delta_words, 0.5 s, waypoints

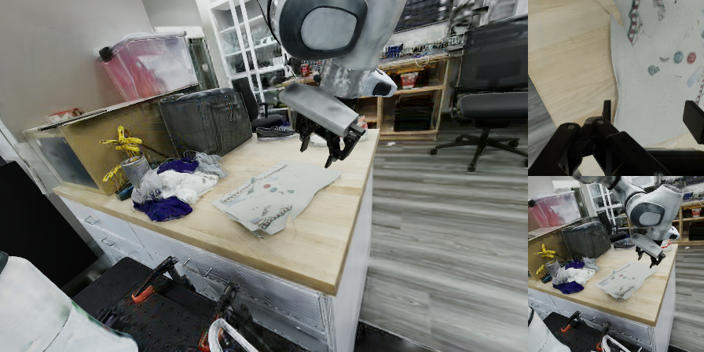R 77 227 475, -29 91 31, -62 -43 66, 69. Camera 381, -10 47 88, 98 21 0

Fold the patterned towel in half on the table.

R left 5 up 4 near 2 tipnear 1 open 1
